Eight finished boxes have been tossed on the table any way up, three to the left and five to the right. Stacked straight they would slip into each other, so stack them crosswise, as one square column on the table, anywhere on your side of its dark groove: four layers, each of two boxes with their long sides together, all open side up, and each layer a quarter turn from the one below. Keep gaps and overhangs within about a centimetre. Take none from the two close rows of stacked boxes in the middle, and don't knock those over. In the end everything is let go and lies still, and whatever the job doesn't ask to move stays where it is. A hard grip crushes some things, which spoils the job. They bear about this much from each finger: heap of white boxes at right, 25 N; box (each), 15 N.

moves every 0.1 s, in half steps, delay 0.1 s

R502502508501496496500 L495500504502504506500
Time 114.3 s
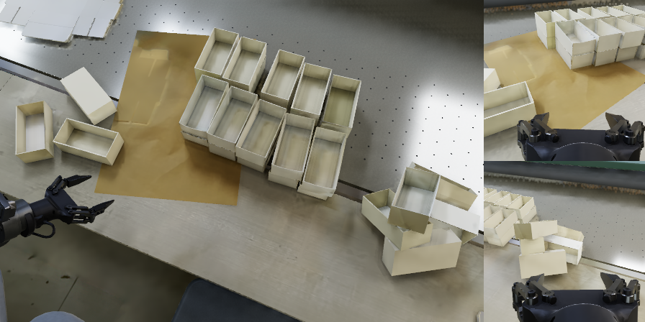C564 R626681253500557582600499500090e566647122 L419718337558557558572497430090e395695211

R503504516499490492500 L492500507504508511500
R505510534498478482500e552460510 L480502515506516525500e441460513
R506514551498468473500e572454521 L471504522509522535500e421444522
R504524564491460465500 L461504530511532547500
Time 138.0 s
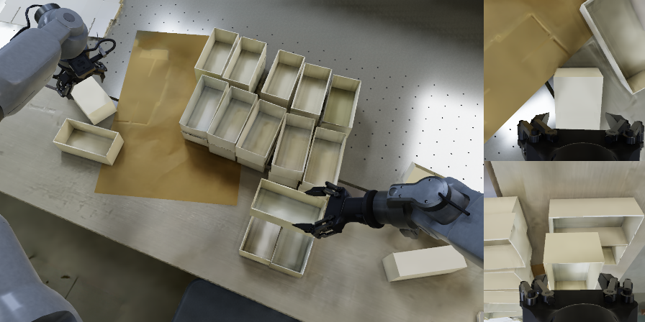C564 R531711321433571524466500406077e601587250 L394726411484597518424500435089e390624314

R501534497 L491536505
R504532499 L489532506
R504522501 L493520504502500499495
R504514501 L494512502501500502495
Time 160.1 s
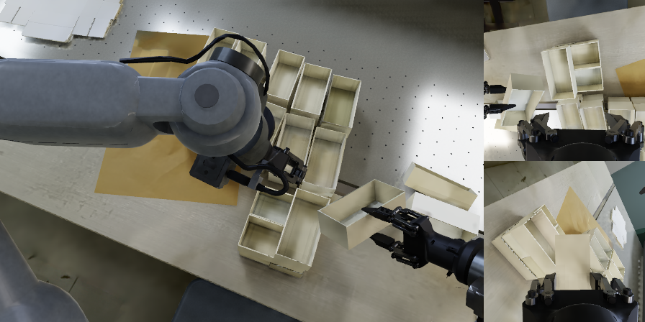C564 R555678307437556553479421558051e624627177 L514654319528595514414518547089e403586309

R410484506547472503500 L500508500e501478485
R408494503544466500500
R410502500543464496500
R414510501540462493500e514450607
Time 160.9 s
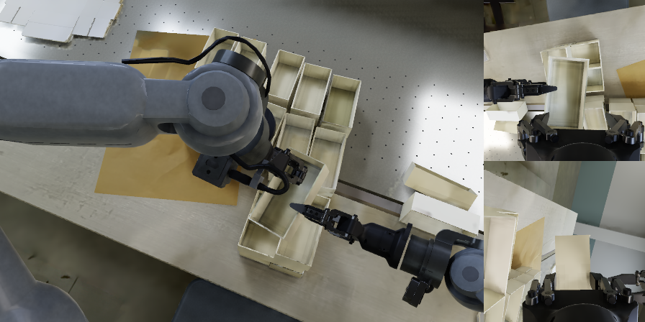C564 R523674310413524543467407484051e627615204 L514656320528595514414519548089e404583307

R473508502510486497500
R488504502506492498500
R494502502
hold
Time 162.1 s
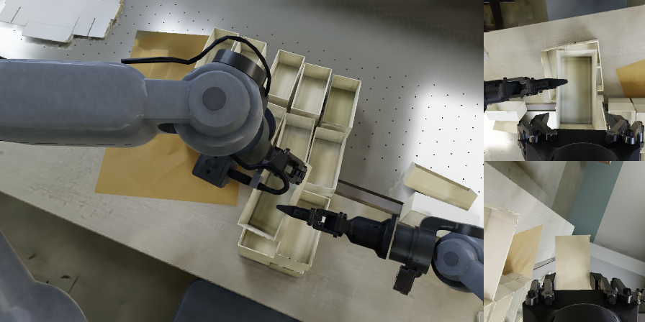C564 R518675311410523536467409475051e626614213 L515656320528595514414518548089e404582307

L508540506
L513556508500500500500
L512556504
L511548503
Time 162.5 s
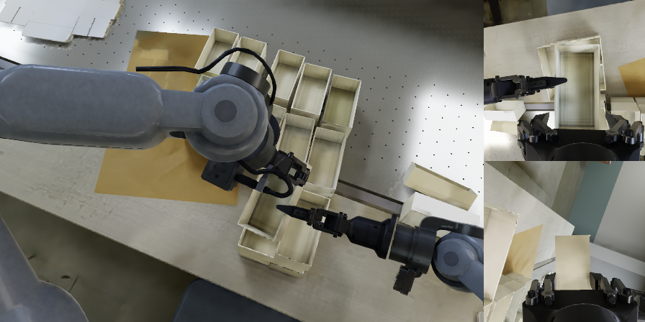C564 R518675311410523536467409475051e626614213 L517664322529595514414519548089e406584310

L507534502500500500495
L502524499500500500495
L501510497500500500494
L499506498498500501494
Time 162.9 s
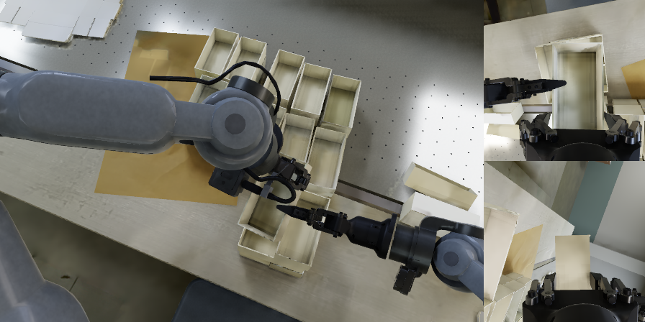C564 R518675311410523536467409475051e626614213 L519670322529595514414519548084e408586312

L499502498500500500494
L500502500500500500494
L500502500500500500494
L500502500500500500494
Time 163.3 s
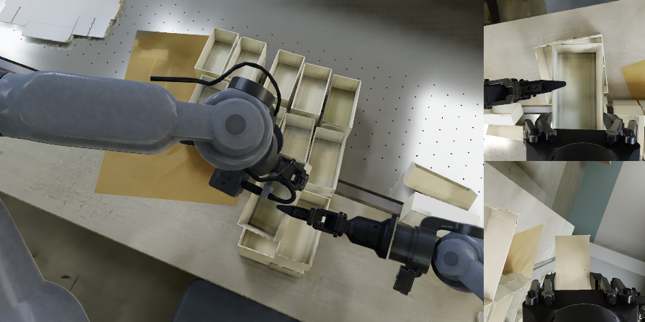C564 R518675311410523536467409475051e626614213 L518670322529595514414519548078e409586312

L499502498500500500494
L499502498500500500495
R499500498500500500539 L499502498500500500495
R499498498500500500539 L500500500500500500507
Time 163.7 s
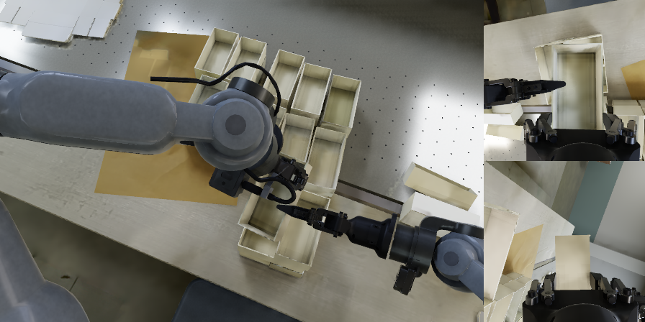C564 R518675311410523536467409475061e626614213 L518670322528595514414519548077e409586312

R499500498498500501528 L501498502
R502500499500500500510
hold
hold
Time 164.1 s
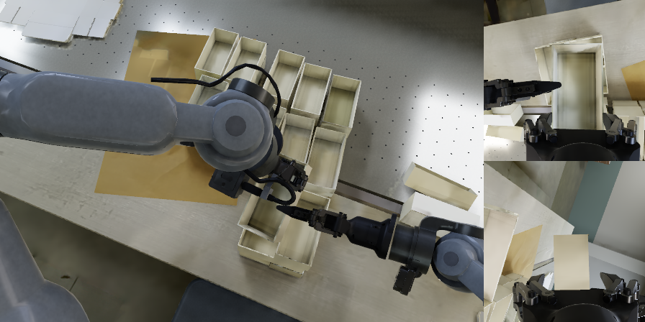C564 R518675310410523536467409475089e626614213 L518670322528595514414519548077e409586312

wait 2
R513498496
R524494490
R551488483 L497488497
R572482476499500498500 L492478494
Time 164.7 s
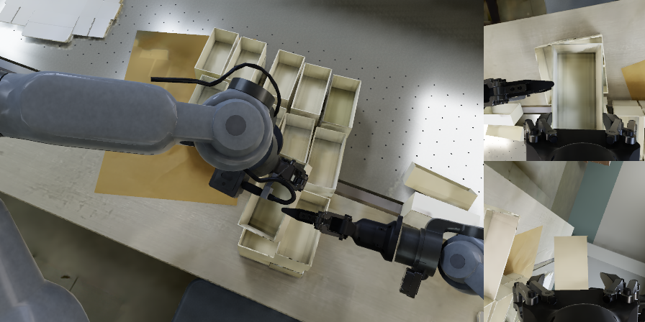C564 R521674308409523535467409475089e626614210 L518670322528595514414519548077e408586312

R585490491506494485500 L488474496495500504500
R586498506515488474500 L485478494492498509500
R585508523520480460500 L491506505487492517500
R581514530524474450500e484432547 L494536508482492523500
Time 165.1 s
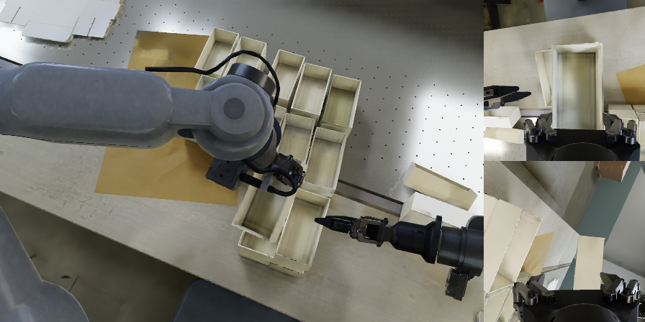C564 R537674305411534529457416467089e626613203 L516666321523597510412516545077e410584311

R573516537526472445500e476416556 L495574516476488529500
R570524534526474439500 L495594518473486532500
R566526535528476438500 L497592518477488526500
R561524537529478440500e469430527 L499582517483492520500e575514522
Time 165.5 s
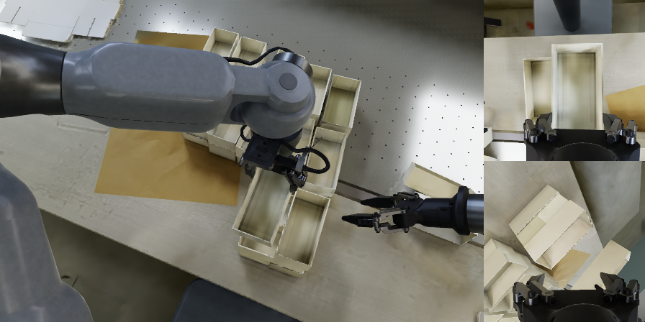C564 R555681312429567522436452440089e622599211 L515682323501600493406504535077e426584317

R559526538526482439495e466426519 L499558509489496512500e549504509
R559530533526484437495 L497540505496498506500
R555530533526488437494 L498518501
R552532531523492436494 L497510499
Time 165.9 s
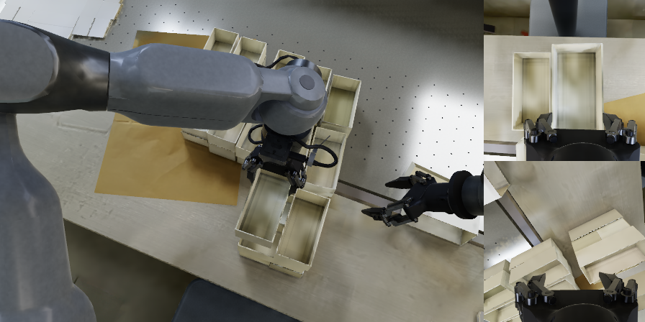C564 R569687321463587533430498428084e616587215 L515691325496599488406500533077e434586320

R549534528521494434494e452432533 L499504498
R549538528519496435494e440426553 Le507490496
R552544525510500434494 Le506488494
R550548524505504433494
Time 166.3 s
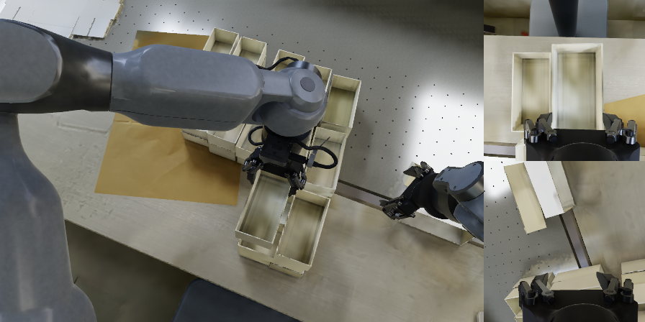C564 R581693328501589545438536431077e608578222 L515691325496599488406500533077e435586319

R545556527502504436494e408470642
R540566527495506439500e387488663
R547564527491506448500
R535566531490504463500
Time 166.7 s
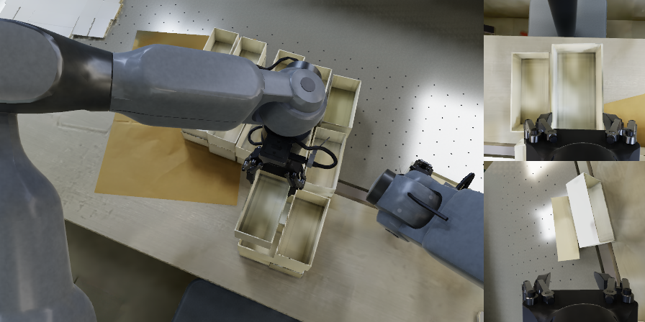C564 R594704336546577545458563435071e591574248 L515691325496599488406500533077e435585319

R526552521493502479500e425520586
R516540516497500490500e432504556
R513514506498500494500
R505504503
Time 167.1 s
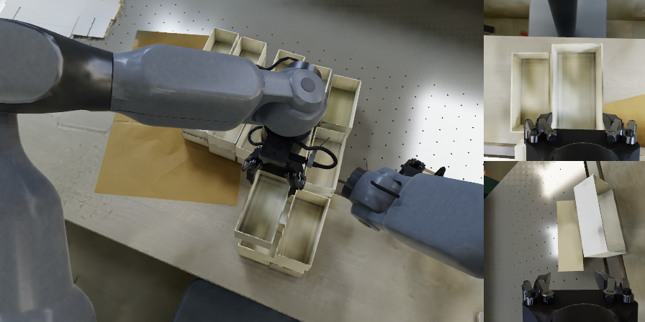C564 R599711339554573542462566434071e580578262 L515691325496599488406500533077e435585319

hold
hold
hold
R501510508497500499500 L500506500
R502516514495502497500 L500512500
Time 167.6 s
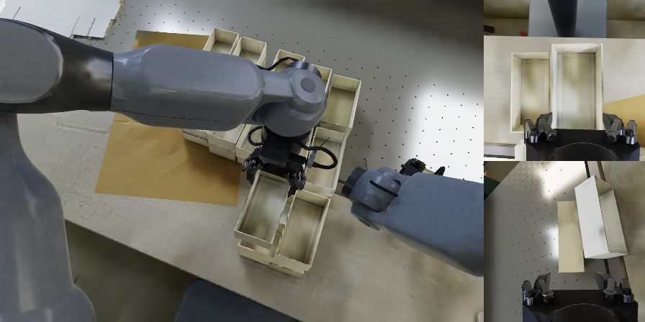C564 R599711339554573542462565434071e579578263 L515691325496599488406500534077e435585319

R515532520e475522533 L498528501
R527544525e482530535 L498542501
R538550521 L497548499
R539552523 L499548498
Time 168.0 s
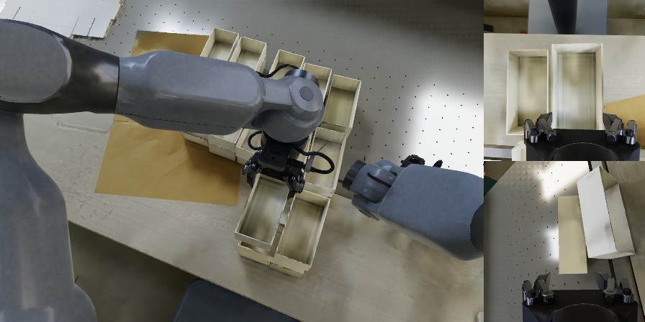C564 R602718344555573540462565434071e576583268 L515697325496599488406500534077e436587321

R532548519 L500540500
R526540515 L497534499
R517528507500502500495 L498522501
R512518504500502500495 L498514501
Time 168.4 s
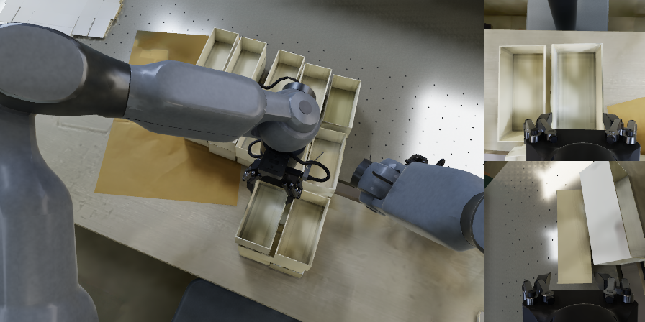C564 R608725348555573540463565433070e578590272 L515704325496599488406500534077e438591322

R504510501500500500494 L500508500500500500514
R504504499500500500494 L500506500500500500508e498514507
R501502497500500500494 L501504502e498514507
R501502497498500501494
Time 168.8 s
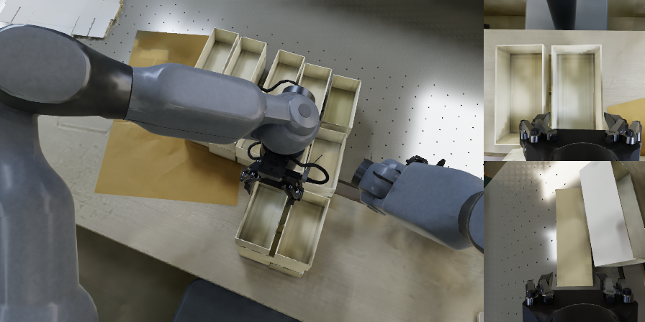C564 R609727349555573540462565434061e578591273 L515706324496599488406500534085e438593323

R501502497498500501494
R502500499500500500494
R500500500500500500494
R500502500500500500494
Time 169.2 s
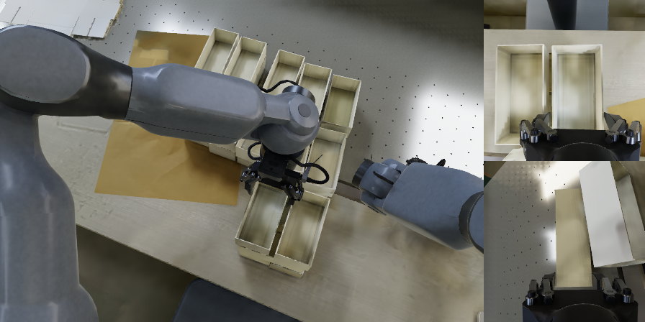C564 R609727349555573540462564433055e578591273 L515706325496599488406500534085e438593323

R500502500500500500494
R500502500500500500494
R500502500500500500495
R500502500500500500495 L500498500499500496500
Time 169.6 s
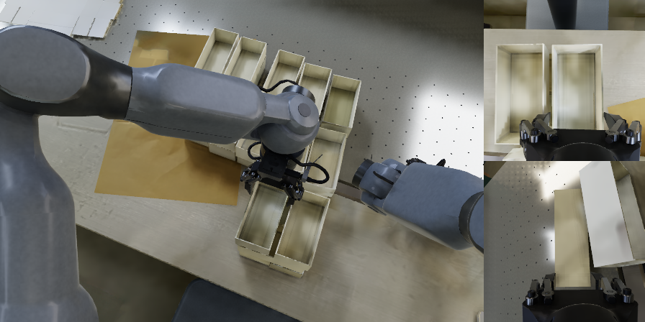C564 R609727349555573540462564433052e578591273 L515706325496599488406500534085e437593324

R500500500500500500507 L499496498497500490500
L495494491492500482500
L494490487489502474500
L490490482491502473500
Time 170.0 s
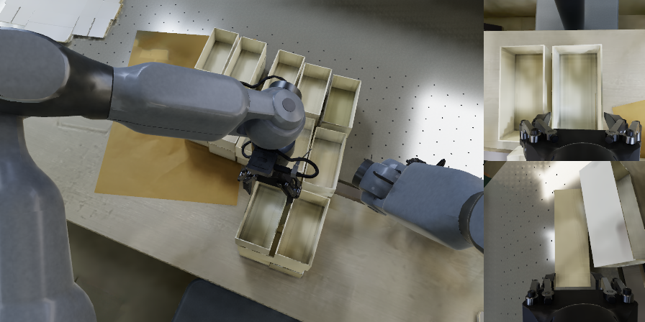C564 R609727349555573540462564433052e578591273 L515705325506599485406511533085e429595323

L491490473492500475500
L490492470492500482500
L491492473493502485500
L499494479495502491500e472520497
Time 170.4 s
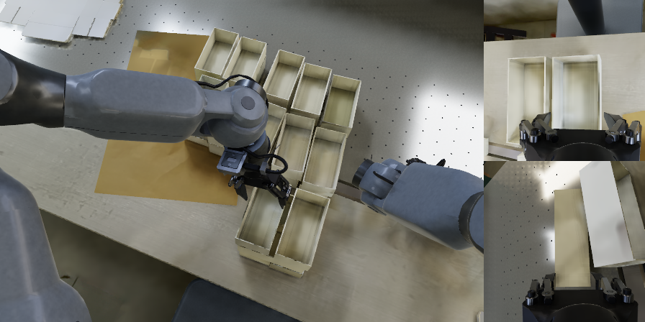C564 R609727349555573540462564433052e578591273 L513703321521596480409527532085e415599322

L505498484e488516502
L515500487
L517500488
L516500491
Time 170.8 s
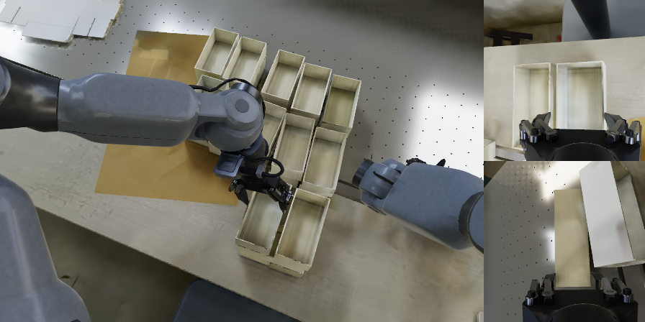C564 R609727349555573540462564433052e578591273 L514703318523595478410530532085e413602322

L511498496
L506498498
hold
hold
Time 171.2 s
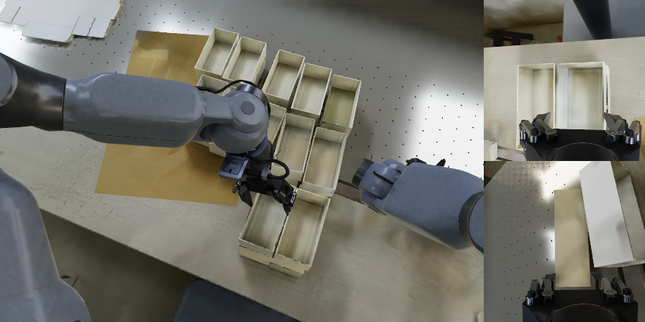C564 R609727349555573540462564433052e578591273 L516703317523595478410530532085e414601322

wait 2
R501490502 L500488500
R504478505 L496476501
R509448516 L492450507503502497500
R515424527 L487430511505502496500
R505418528513494500500 L498418526519506487500
